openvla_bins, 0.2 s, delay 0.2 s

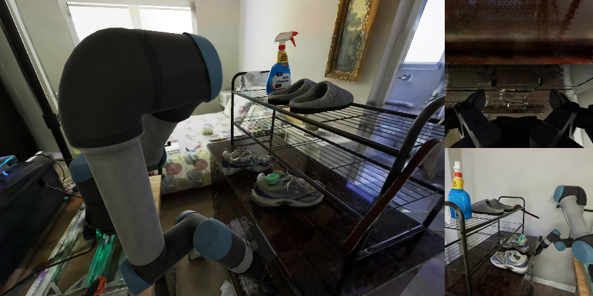R 135 377 539, 57 64 52, 32 41 -85, 85. Camera 474, -3 -90 -44

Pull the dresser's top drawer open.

128 128 128 128 128 128 255
